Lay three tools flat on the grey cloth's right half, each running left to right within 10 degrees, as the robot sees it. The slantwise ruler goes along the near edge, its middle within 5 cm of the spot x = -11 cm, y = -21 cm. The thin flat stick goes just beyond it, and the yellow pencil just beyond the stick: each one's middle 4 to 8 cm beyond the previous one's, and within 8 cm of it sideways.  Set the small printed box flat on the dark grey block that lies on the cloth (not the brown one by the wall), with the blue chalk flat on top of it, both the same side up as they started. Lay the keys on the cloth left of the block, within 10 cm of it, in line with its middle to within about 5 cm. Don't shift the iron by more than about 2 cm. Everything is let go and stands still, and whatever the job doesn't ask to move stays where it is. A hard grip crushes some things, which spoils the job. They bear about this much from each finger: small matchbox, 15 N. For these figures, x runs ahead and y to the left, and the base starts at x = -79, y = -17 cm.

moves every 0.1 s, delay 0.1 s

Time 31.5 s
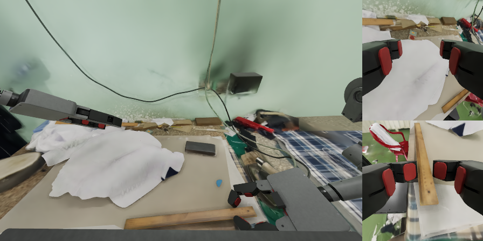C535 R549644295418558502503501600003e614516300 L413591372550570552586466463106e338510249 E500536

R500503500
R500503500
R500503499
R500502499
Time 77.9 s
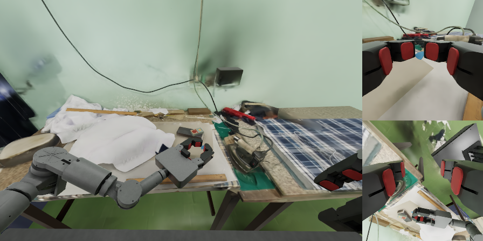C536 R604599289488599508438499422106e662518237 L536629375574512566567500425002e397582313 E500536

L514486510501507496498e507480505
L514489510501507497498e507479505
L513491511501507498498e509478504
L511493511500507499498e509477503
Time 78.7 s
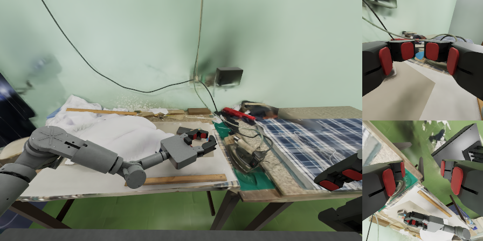C536 R604599289488599508438499422106e662518237 L543625386586511550551497414002e404563316 E500536

L493506521497504506498e508478499
L490504524498503507498e508478499
L486504526498501508498e507479498
L483502529498499508498e507480498
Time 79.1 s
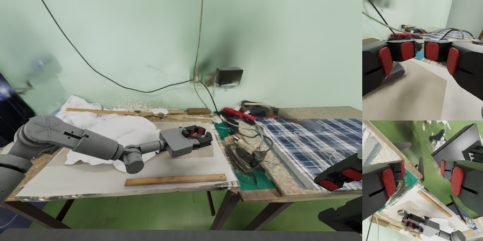C535 R605595289488599508438499422106e663514236 L539623398586523546548499412002e408549316 E500536

L481501530499498507498e507482497
L480499529499498506498e506485497
L481498526499498506498e504486497
L481496524500497506498e504487497
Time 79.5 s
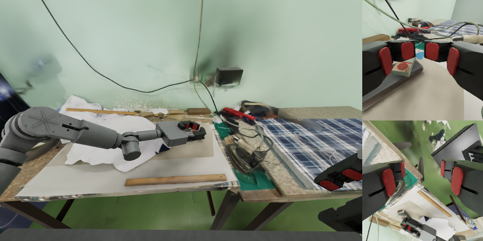C535 R605595289488599508438499422106e663514236 L531622410581531549551503414002e410543315 E500536

L484497519500497504498e503490498
L488496515500498503498e502494498
L493498509e501496499
L498499503e501499500
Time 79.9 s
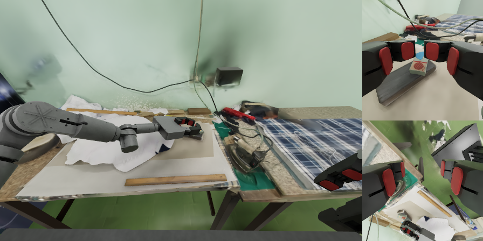C535 R605595289488599508438499422106e663514236 L527621416579534551553505415002e411540314 E500536

hold
hold
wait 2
L503504501
L505508502
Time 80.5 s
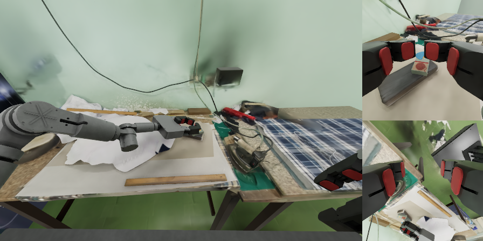C535 R605595289488599508438499422106e663514236 L527621416579534551553505415002e412540314 E500536

L505507502
L505508501
L505507502
L505507501
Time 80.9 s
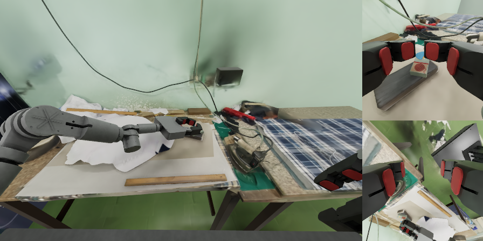C535 R605595289488599508438499422106e663514236 L529624417579534551553505415002e414543314 E500536

L504505501
L503505501
L503505501499500500498
L503504501
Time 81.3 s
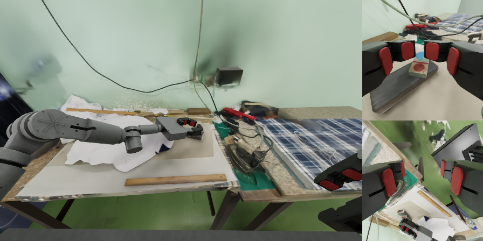C535 R605595289488599508438499422106e663514236 L531626418579534551553505415002e415546315 E500536

L501503500
L500503500
L500503500
L500504500
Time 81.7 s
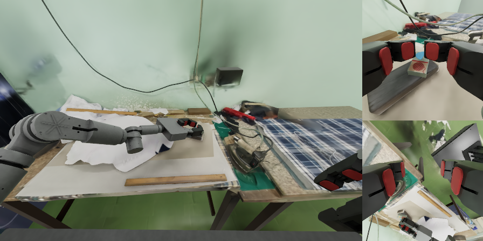C535 R605595289488599508438499422106e663514236 L531627418579535551553504415002e416547315 E500536

L501503500
L500503500
L500502500e495504501
L500502500e495504501
